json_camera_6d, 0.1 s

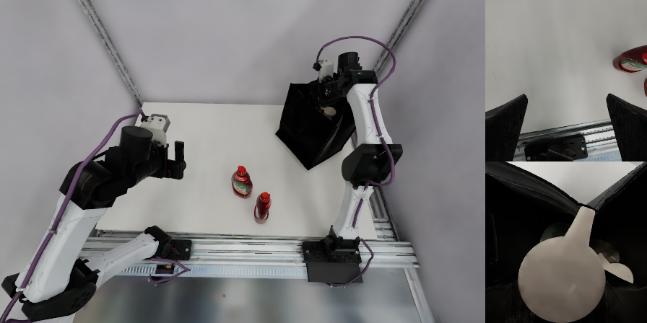R 286 -226 843, -31 -12 94, 90 -35 25, 48. L -217 -1 623, 15 -33 93, 98 17 -10, 86. Camera 855, 0 -52 -86
{"right": {"position": [0.286, -0.226, 0.843], "rotation": [-0.300, -0.929, -0.219, 0.903, -0.350, 0.249], "gripper": 0.048}, "left": {"position": [-0.217, -0.001, 0.623], "rotation": [0.125, -0.930, -0.345, 0.981, 0.167, -0.095], "gripper": 0.086}}

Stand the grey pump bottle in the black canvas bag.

{"right": {"position": [0.271, -0.210, 0.868], "rotation": [-0.318, -0.931, -0.181, 0.887, -0.360, 0.290], "gripper": 0.006}, "left": {"position": [-0.217, -0.001, 0.623], "rotation": [0.125, -0.930, -0.345, 0.981, 0.167, -0.095], "gripper": 0.086}}
